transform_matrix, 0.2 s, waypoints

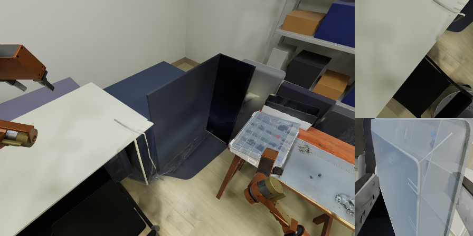R 543 -397 82, 68 -61 -41, -45 10 -89, 46. L 606 457 408, 34 -2 -94, -1 -100 2, 84. Base. Camera 163 -3 728, 70 1 -72, 1 -100 0
right matrix: -0.585 -0.450 0.675 0.543 -0.785 0.104 -0.610 -0.397 0.204 -0.887 -0.414 0.082; gripper: 0.046
left matrix: 0.942 -0.011 0.337 0.606 -0.004 -1.000 -0.021 0.457 0.337 0.018 -0.941 0.408; gripper: 0.084
base: 0.000 0.000 0.000

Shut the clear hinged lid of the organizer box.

right matrix: -0.584 -0.451 0.675 0.524 -0.785 0.105 -0.610 -0.384 0.205 -0.886 -0.415 0.080
left matrix: 0.941 -0.011 0.337 0.606 -0.004 -1.000 -0.022 0.457 0.337 0.020 -0.941 0.408
base: 0.000 0.000 -0.001
